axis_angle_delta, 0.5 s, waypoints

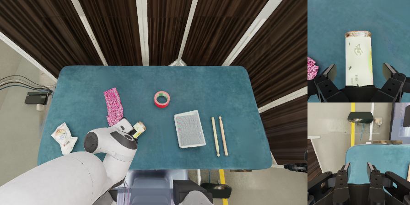R 207 -666 170, 0 0 -100, -2 100 0, 33. L 355 105 83, 24 -26 -93, -74 -68 0, 85. Camera 240 -16 868, 36 0 -93, 2 -100 1

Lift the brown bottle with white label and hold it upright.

right position: 0.0 0.0 0.0
left position: 0.5 -0.5 -1.9; rotation: -0.17 -0.11 0.98 0.4
